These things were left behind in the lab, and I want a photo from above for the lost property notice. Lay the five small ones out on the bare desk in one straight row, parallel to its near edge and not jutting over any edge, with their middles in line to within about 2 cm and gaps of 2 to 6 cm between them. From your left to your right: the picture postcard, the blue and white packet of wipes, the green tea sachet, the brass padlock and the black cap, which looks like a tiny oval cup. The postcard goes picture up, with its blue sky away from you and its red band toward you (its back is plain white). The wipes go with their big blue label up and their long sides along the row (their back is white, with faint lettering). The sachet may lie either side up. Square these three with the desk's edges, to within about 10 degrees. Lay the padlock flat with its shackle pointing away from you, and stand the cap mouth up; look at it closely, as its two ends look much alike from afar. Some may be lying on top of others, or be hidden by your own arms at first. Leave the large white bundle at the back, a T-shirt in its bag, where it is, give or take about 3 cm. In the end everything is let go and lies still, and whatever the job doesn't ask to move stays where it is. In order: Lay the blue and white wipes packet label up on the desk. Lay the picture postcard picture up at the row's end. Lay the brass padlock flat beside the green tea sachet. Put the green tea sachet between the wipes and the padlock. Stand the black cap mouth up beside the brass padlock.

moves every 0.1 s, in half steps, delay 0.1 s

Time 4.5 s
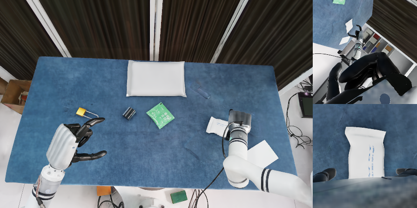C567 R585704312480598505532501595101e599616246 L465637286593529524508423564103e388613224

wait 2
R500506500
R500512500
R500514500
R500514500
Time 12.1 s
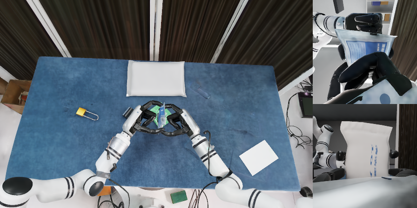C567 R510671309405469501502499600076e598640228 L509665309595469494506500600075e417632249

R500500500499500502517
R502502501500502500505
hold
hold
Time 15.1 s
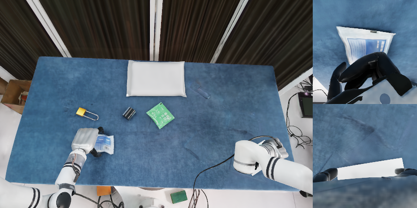C567 R612706288477593529594514531097e598607249 L447712297541591496505502600084e407611252

L499478502
L501464503
L501454503
L499468504
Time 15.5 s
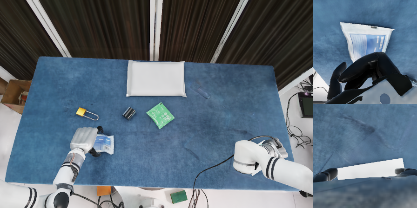C567 R612706288476593529594514531097e598607249 L447707297542591496505503600084e406608253

L499488504
hold
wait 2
R500506500
R500512500
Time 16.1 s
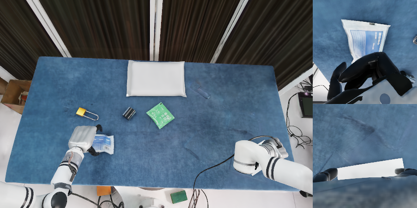C567 R612706288476593529594514531097e598607249 L447704297541591496505502600084e406605253

R500512500
R501514498
R501516498
R501514498
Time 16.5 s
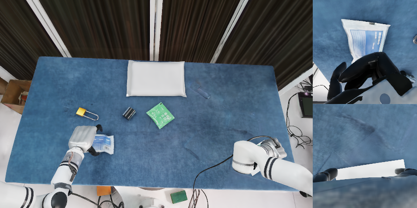C567 R612708288476593529594514532097e597609249 L447704297541591496505502600084e406605253

R501512498
R503512499
R501512498
R501510498
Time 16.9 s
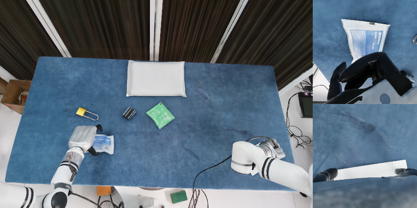C567 R612710288476593529594514532097e597611249 L447704297541591496505502600084e406605253

R501508498
R500500500
R500500500
hold
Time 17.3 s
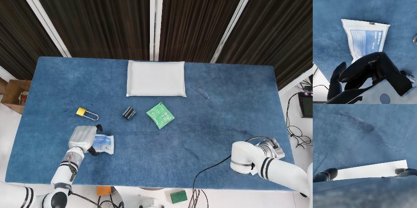C567 R612711289477593529594514532097e596611249 L447704297541591496505502600084e406605253

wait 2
R499504497
R498506495
R479506477500478500500
R461506457498454499500
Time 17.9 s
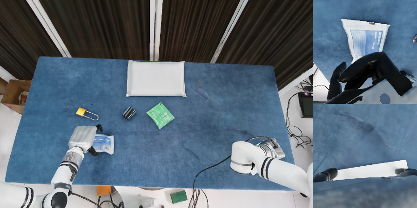C567 R611711288476593529593513534097e597611249 L447704297541591496505502600084e406605253

R455506444496444500500
R455506444496442500500
R457506445496442500500
R459506446497444501500
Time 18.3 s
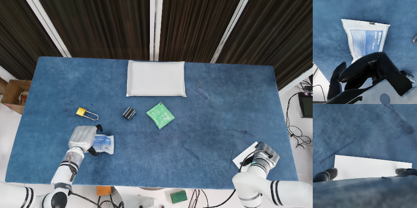C567 R603711281468593518573512567098e602610246 L447704297541591496505502600084e406605253

R464504450497444501500
R465504452496444500500
R467506457496446500500
R470506461497444501500
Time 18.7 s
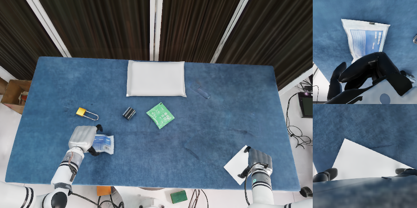C567 R595711273464593504541512591098e606609242 L447704297541591496505502600084e406605253

R471504463498444499500
R473504464496446499500
R473504470496444499500
R473504475498444499500
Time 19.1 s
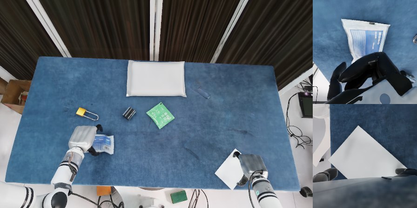C567 R588711268465593489501513599098e609606239 L447704297541591496505502600085e406605253

R474504479498444499500
R472504483496442499500
R471504487497442497500
R470504489499442497500
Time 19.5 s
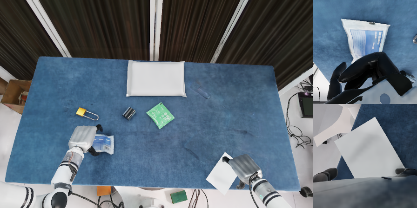C567 R581711265472593476462513592098e609602240 L447704297541591496505502600085e406605253

R467504492498442499500
R468504494499442497500
R482504497499464497500
R495504496499488497500
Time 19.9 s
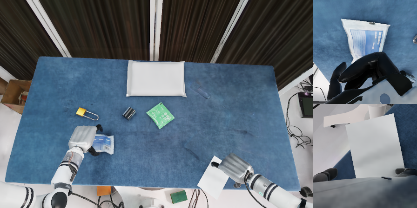C567 R574711264484593467431513571098e605599244 L447704297541591496505502600085e406605253

R500504496
R500504494
R500504494
R500504494
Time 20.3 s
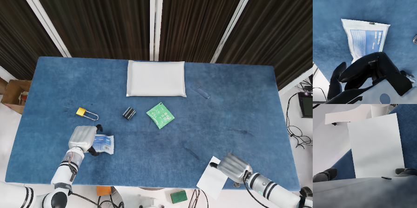C567 R574711264485593467429513570098e605599245 L447704297541591496505502600085e406605253

R500502494
R500502496
R496498500505494498490
R491494507515490495490
R482496513521488495474
R479500516523488496479
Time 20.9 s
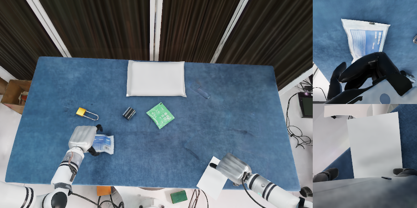C567 R573711265491596473426511566087e605600245 L447704297541591496505502600085e406605253

R481502512518490498492
R485502511515492499485
R487502512516492498484
R488504510514492497494
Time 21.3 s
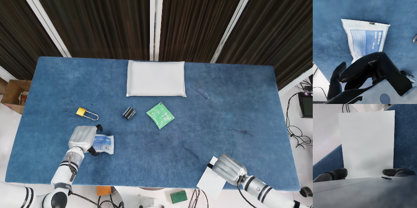C567 R570711267496599485421506561057e606604244 L447704297541591496505502600085e406605253

R488502508511494500500
R493504506506498500500
R497508503
R497506501
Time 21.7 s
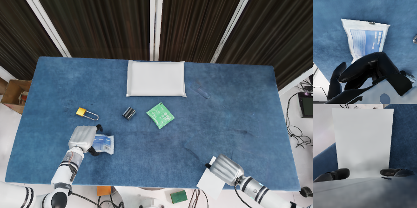C567 R569712268498600491419503559053e606607243 L447704297541591496505502600085e406605253

hold
hold
hold
R500502500501500503500
R500502500502500505500
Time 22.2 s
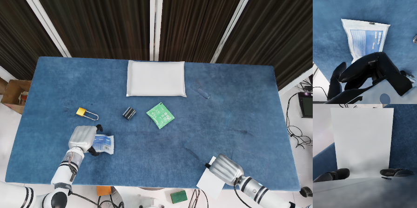C567 R568713269497600492419503559053e606608243 L447704297541591496505502600085e406605253

hold
hold
hold
hold
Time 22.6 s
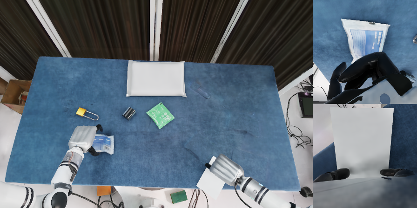C567 R568713269496600492419501559053e606609242 L447704297541591496505502600085e406605253

R514502497502488501500
R528502494501476503500
R540502492502470501500
R543504493503468499500
R541504492501468498500
